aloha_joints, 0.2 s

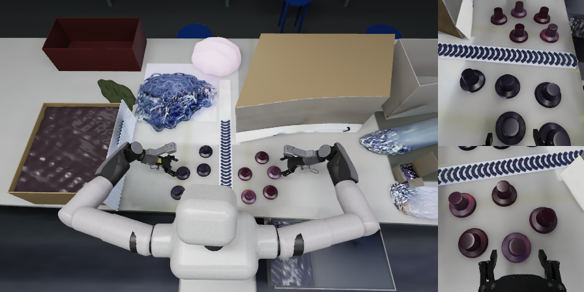R joints 54 74 -71 -78 34 -1 68, 409 -322 107, 9 60 -80, 99 -16 0, 70. L joints -57 70 77 -94 -34 13 -57, 399 216 105, 8 -60 -80, -99 -14 1, 70. Camera -112 -23 1326, 46 2 -89, 2 -100 -1
[-0.988, 1.222, 1.337, -1.647, -0.600, 0.235, -0.992, 0.99, 0.938, 1.287, -1.246, -1.355, 0.590, -0.026, 1.185, 0.99]

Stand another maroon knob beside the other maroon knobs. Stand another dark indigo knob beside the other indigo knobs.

[-0.999, 1.233, 1.330, -1.655, -0.603, 0.241, -1.001, 1.00, 0.946, 1.294, -1.242, -1.357, 0.591, -0.022, 1.195, 1.00]
